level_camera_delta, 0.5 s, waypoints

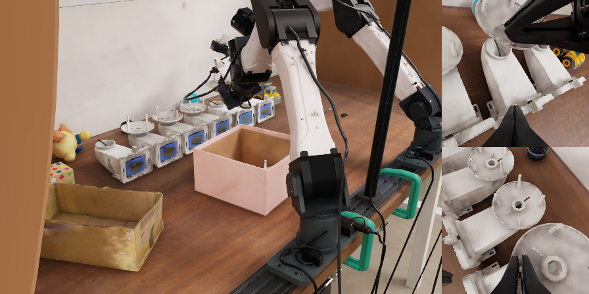R 3 343 1269, -67 71 -22, -33 -2 94, 4. L 36 369 1199, -11 52 85, 87 -37 34, 0. Camera 480, 0 40 92, 100 1 0

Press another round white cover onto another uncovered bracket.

R492513512501501501496 L510512508499499500500
